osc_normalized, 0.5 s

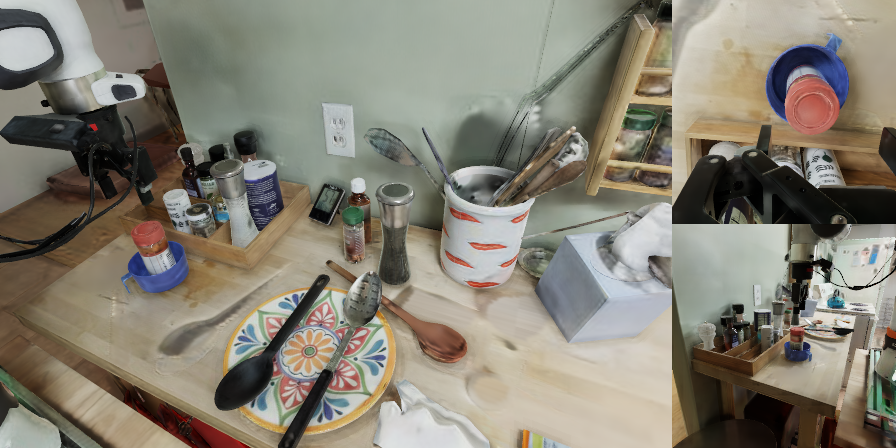R 350 89 187, 0 0 -100, -15 99 0, 80. Camera 35 -540 528, 68 44 -58, 49 -87 -8

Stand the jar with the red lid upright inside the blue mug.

done
